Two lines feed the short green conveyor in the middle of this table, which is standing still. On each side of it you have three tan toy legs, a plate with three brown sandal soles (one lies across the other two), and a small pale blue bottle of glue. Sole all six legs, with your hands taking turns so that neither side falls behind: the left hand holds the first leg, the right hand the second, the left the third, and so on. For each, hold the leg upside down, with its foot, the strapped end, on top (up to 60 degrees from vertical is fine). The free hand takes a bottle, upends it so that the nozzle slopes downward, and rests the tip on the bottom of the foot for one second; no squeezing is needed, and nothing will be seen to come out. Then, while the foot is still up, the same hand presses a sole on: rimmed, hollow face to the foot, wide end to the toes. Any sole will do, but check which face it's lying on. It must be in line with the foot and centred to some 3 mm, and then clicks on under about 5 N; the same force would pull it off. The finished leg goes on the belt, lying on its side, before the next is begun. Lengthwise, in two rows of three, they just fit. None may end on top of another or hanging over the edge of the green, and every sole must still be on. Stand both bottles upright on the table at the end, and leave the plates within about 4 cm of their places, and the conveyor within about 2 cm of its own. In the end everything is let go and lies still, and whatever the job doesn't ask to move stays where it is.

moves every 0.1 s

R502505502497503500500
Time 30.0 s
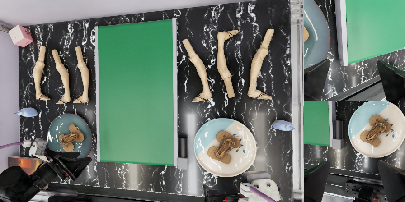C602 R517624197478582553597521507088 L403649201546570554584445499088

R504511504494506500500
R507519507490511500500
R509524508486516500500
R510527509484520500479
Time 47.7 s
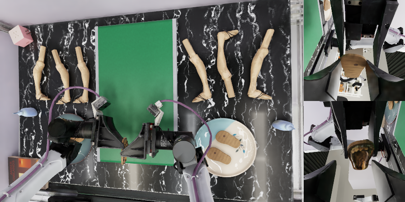C602 R449636211400497503497599486064 L446640215600507496507402518043

R546509495504505489500 L512501499504500504490
R538513491503503488500 L514502498504500505490
R536519488504504485500 L517504497508500511490
R537528487503505482500 L517507498510499517490
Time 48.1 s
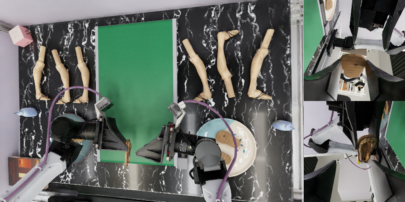C602 R462633213401506514505600498064 L450640213599512494512402514043

R542534486501507479500 L516509499512499523490
R547534487502510477500 L515513497513499526490
R548535488502511477500 L512521494512500529490
R546535488503510476500 L509528492510500532490
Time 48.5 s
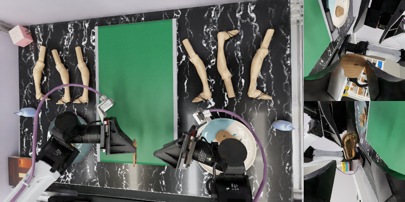C602 R476636214407522530525597505064 L456638214595531497531405499043

R545534488503510477512 L507528492509501533490
R545530489504510477512 L505525492510501533490
R545526491506510478509 L504523493511502533490
R545525491506510478500 L502524493510502533490
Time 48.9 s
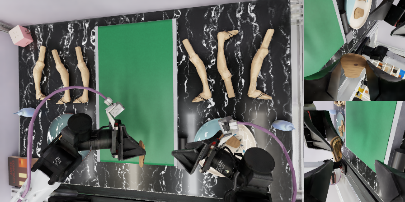C602 R489640214418536544544590508076 L460641212585552499552415490043

R545526491506510478500 L502524494510503533490
R544528490505510479500 L501527495509503534490
R544530489504510479500 L499534495507504535490
R544529490504510479500 L496537495507504536490
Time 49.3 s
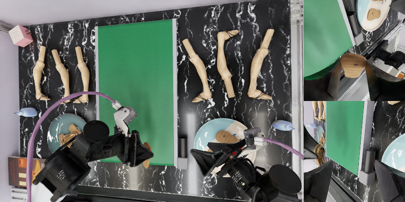C602 R506643215437547562565575509076 L465641211568573505572435476043

R544528491505511479500 L493537495506505536490
R544527492506511480500 L491534496507505536490
R544526493506511480500 L489533496507506536490
R545523497508510479500 L487533496507507536490
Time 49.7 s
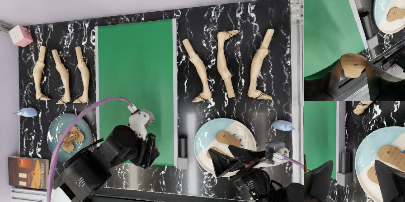C602 R521647214458552574580560503076 L468646211546588508585459467043

R545521500509510479500 L485536496507507536490
R546520501510510478500 L483538496506508535490
R546519501510511478500 L481546496504506528490
R547517502511511478500 L480552496502504521490
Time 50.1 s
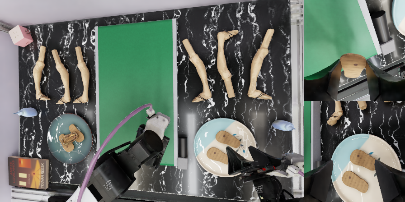C602 R535652213479551584590543496076 L469654210526596511589481459043

R548515504512511477500 L480549498500502515490
R548514505512511477500 L484546500500501511490
R548513505512511477500 L491533502501501507490
R546513505511511478500 L493526503501500506490
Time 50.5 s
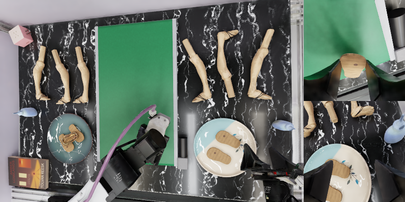C602 R548654214499544590596527488076 L466661209520597511590486458043

R534510504509507482500 L493521502501500506490
R530507505508506484500 L492519501500500506490
R526505505508505485500 L491519499500500507490
R525507503507505487500 L490519499499500507490
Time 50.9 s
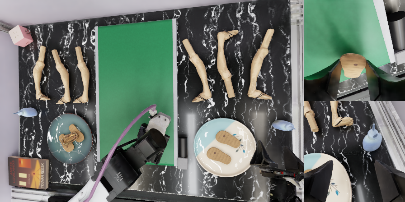C602 R560657215515535593597513480076 L466663210520597512590487458043

R520510501505504489500 L491518498499500507490
R512506501504502492500 L493514498499501505490
R508506501503501493500 L495509497499501504490
R505509500502500494500 L495509497499501504490
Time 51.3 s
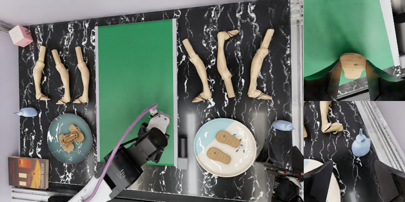C602 R565657216521528594597506476076 L465665210518598512590488458043

R505515498501501495500 L495508498499501504490
R504518497500501496500 L495507497499501503490
R504516498500501496500 L496504497
R504513498501501496500 L496504497
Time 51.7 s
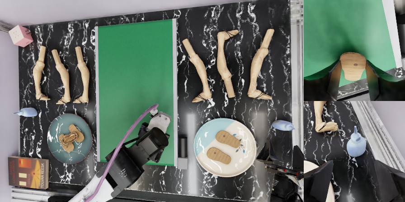C602 R567660216524526593597503474076 L465666210517598512590490458043

R502511498501500497500 L496504497
R500510497 L496504497
R498508497 L496504497
R496508497 L496504497
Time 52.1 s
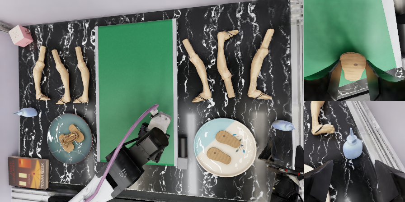C602 R569660216526524594596502473076 L465666210517598512590490458043

R495511497 L496504497
R494512497497498500500 L496504497
R495511497497498500500 L496504497
R496507498 L496504497
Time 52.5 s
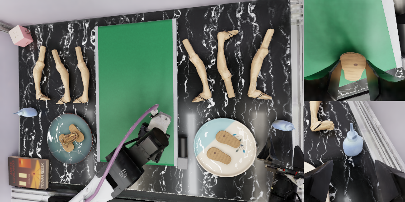C602 R568662216526525593596501473076 L465666210517598513590490457043

R498503499 L496504497
R498501500 L496504497
L496504497
L496504497
L496504497
L496504497
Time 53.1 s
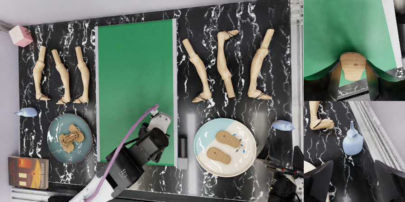C602 R568662215526526593596500474076 L465666210517598513590490457043

L496504497498500502518
L496504497498500502518
L496504497498500502517
L493504500
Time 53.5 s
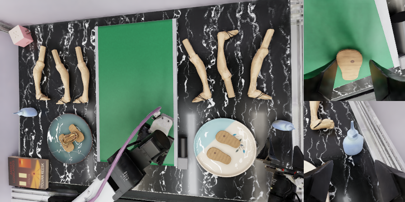C602 R568662215525526593596500474076 L467665209518598513589490456059

L494504500498499502500
L493504500498498502500
L494504500498499502500
L494492499
L494481499
L485465503500497502500
L480449508502496500500
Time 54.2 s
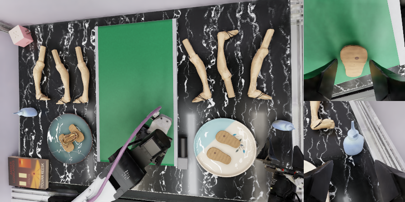C602 R568662215525525593597500474076 L462666207510599509590495456059

L472446517505495496500
L470445524509495492500
L466447526511495490500
L479453520510496490500
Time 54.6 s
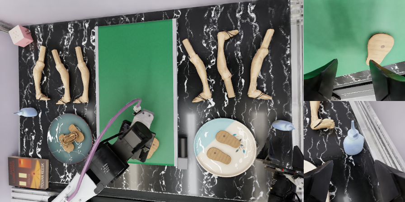C602 R568662215525526593597500474076 L451661211505600508592498461059

L484459522512497489500
L484466524512498489500
L474469524512497490500
L484466523512498489500
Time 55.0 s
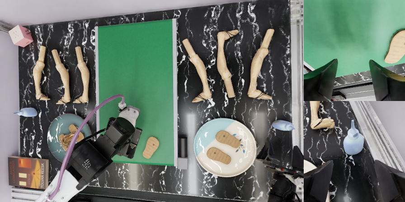C602 R568662215525526593597500474076 L439659214504599511594500465059

L483464529514497489487
L483466529515497489487
L476469528515497490490
L485469523513498490500
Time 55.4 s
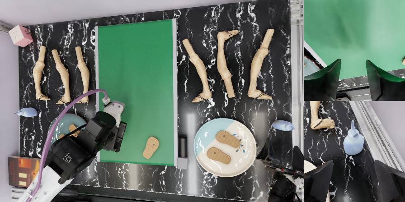C602 R568662215525526593597500474076 L429659218505599514595500468046

L482467528515497490500
L481468530516498490500
L473471530515498490500
L483469526515498490500
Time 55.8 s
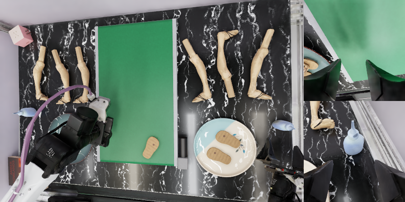C602 R568662215525526593597500474076 L420659222505598517596501471046

L481469530515498490500
L482469529516498491500
L476470531516498491500
L484470527515499491500
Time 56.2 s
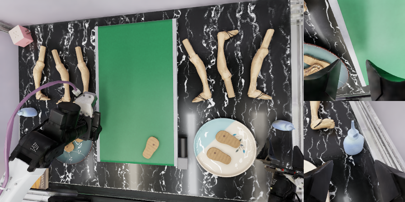C602 R568662215525526593597500474076 L408659227504598521597501476046

L481469529516498491500
L481470530516499492500
L475470531517498492500
L484469529516499492500
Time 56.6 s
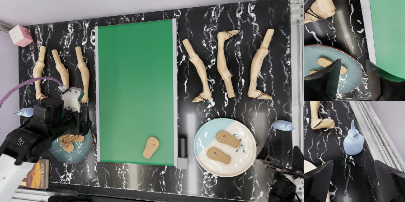C602 R568662215525526593597500474076 L397660231503597525598502479046

L480469530516498492500
L480468531517499492500
L475469533517499492500
L483469529516500492500
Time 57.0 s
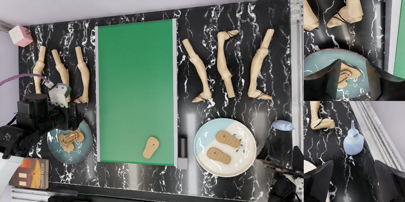C602 R568662215525526593597500474076 L387660235502596528599502484046

L479468531517499493500
L480469532517500493500
L474470535518499493500
L482470531517500493500
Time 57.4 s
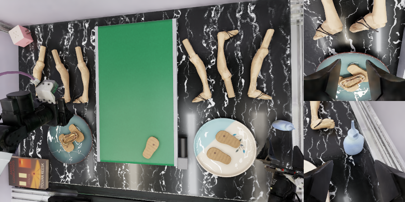C602 R568662215525526593597500474076 L377660239502595532599502487046

L478471533517499494500
L478473534517500495500
L473473537517500495500
L481474535516500495500
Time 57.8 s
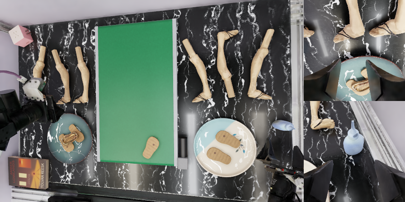C602 R568662215525526593597500474076 L367660242502594535600502491046

L476473538517499495500
L476470542518499495500
L470467547520499496500
L478467543519500496500
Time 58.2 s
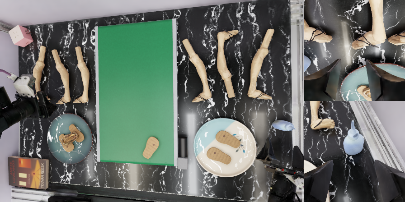C602 R568662215525526593597500474076 L357662246501593537600501495046

L474468542519499497500
L473467542519500497500
L467467547520499497500
L476466542519500497500
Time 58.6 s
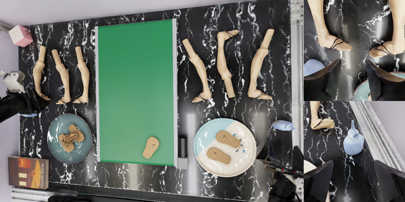C602 R568662215525526593597500474076 L349663250501592540600500497046

L474467540519500498500
L479466538518501498500
L479465541519501499500
L481465540519501499500
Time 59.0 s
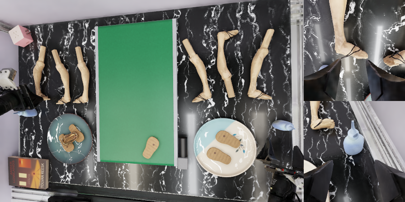C602 R568662215525526593597500474076 L340664254500590543600500501046

L482465536518501499500
L487463533517501499500
L491465533517502499500
L494466532517502499500
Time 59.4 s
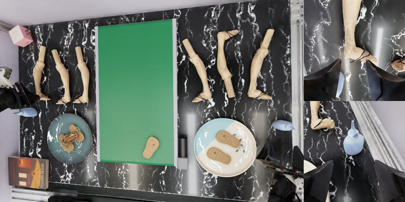C602 R568662215525526593597500474076 L336665255499590544600500502046

L494468531516502499500
L492469531516501499500
L491469531517501499500
L491468532517501499500
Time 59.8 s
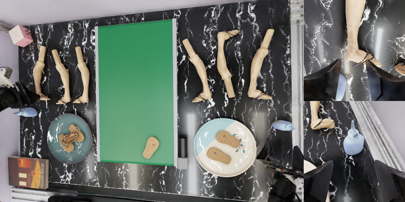C602 R568662215525526593597500474076 L334667256499590544600499503046

L493466531517502500500
L496465530516502500500
L498463530516502500500
L498462529516502500500
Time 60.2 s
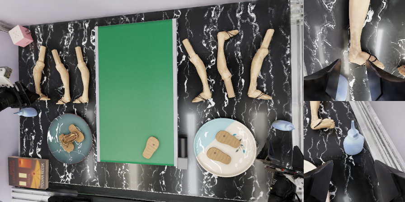C602 R568662215525526593597500474076 L333668256499589545600499503046

L498462529516502500500
L499462529516502500500
L498465527515502500500
L499472518511501500500
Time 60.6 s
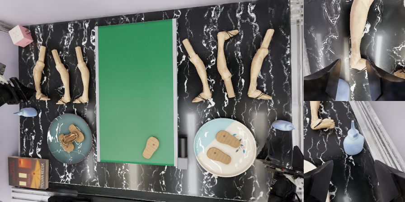C602 R568662215525526593597500474076 L333663262500585553600499501046

L500480509507500500500
L500486503504500500500
L500489500
L499492499
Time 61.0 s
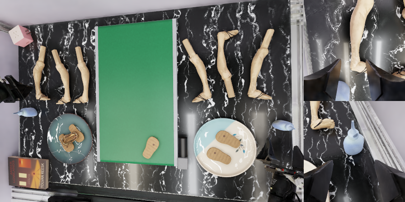C602 R568662215525526593597500474076 L333659264501582557600499500046

L499498498
L500503497
L500505497
L501505497
L501505497
L501505497
L501505497
L501505498
L501505498
L501505498
R503507510 L502515503
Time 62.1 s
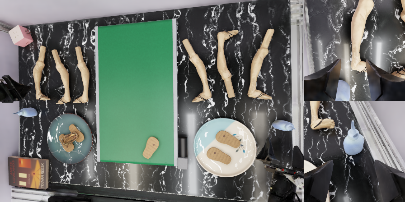C602 R568662215525526593597500474076 L332657265500581558600499501046

R505514518500501501500 L503525508
R506514518 L503526508
R506509522 L501534507
R507500522503502498500 L502537505
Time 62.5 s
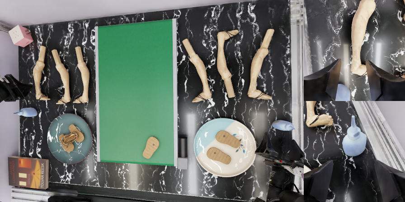C602 R569667220524528593597501475076 L332661266500581558600499502046

R509498524504502498500 L502536505
R507502521 L502533505
R506504516 L502529505
R505502514 L502526504
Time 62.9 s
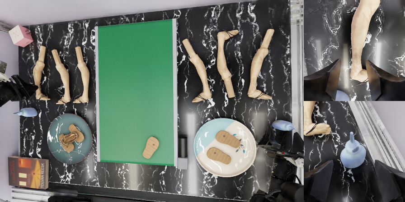C602 R571668225525526593597500474076 L332667266500582558600498502046

R504502513 L502524504
R503502512 L503524503
R502503512 L503525503
R502504512 L503525502
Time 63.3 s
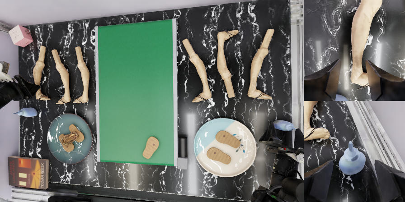C602 R572668228525525593597500474076 L332669266500581559600499502046

R501504509 L503523502
R500504506 L503520501
R500503503 L503517501
R500502503 L503516501
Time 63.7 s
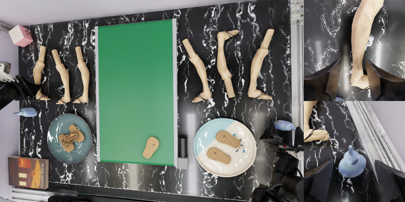C602 R572668229525526593597500474076 L332671267500581559600499502046

R499502503 L504516501
R499502503 L504515500
R499502503 L504511499
R500500503 L502504500
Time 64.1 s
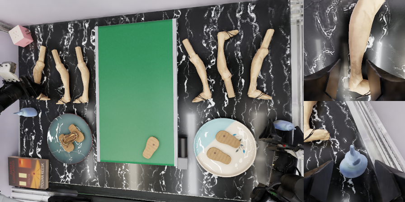C602 R572669230525526593596501474076 L332675267500582557600499502046

R501499502
hold
hold
hold
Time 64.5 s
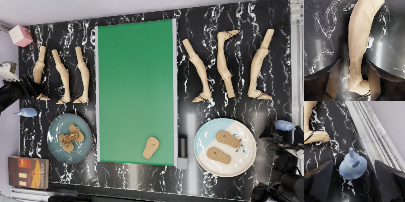C602 R572669230526525593596501473076 L333675267500582557600499501046

hold
R500501499499500500460 L500499500499500500460
R500501499499500500460 L500499500499500500460
R500501499499500500460 L500499500499500500465
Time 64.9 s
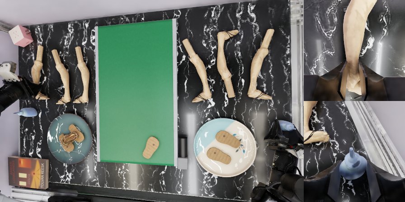C602 R572669230526525593596501473044 L332675267499582557600500502020

R499501499499500500460 L500499500499500499481
R500501500499500500460 L500499500499500499481
R500501499499500500460 L500499500500500499481
R500492500 L500491500
